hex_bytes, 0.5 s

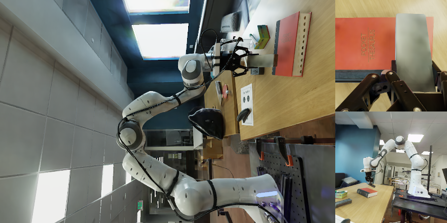R 766 350 -423, -27 95 14, 47 0 88, 50. Camera 499, 97 -5 -25, 5 100 0

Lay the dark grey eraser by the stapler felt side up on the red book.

7637FF93E7EFB597FAE15
